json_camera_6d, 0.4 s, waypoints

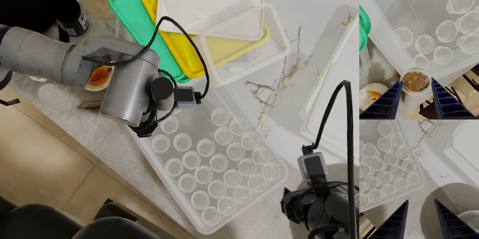R 251 143 802, -9 -20 98, 97 -25 3, 50. L -78 -10 873, 4 17 99, 12 98 -17, 53. Camera 965, 0 -17 -99
{"right": {"position": [0.251, 0.143, 0.802], "rotation": [-0.234, -0.948, -0.218, 0.968, -0.247, 0.035], "gripper": 0.050}, "left": {"position": [-0.078, -0.010, 0.873], "rotation": [0.992, -0.124, -0.020, 0.119, 0.978, -0.170], "gripper": 0.053}}

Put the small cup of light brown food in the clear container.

{"right": {"position": [0.251, 0.143, 0.802], "rotation": [-0.232, -0.948, -0.218, 0.969, -0.245, 0.034], "gripper": 0.049}, "left": {"position": [0.022, -0.008, 0.883], "rotation": [0.986, -0.169, -0.005, 0.166, 0.972, -0.167], "gripper": 0.051}}
